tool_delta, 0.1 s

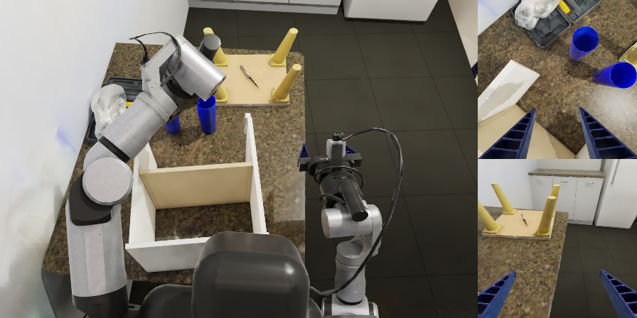R 246 870 543, -7 28 96, 100 -3 8, 103. L -169 764 569, -32 89 31, 69 0 72, 56. Camera 1051, 1 87 49, 100 -1 0

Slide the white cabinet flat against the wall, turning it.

L472487486507492486501
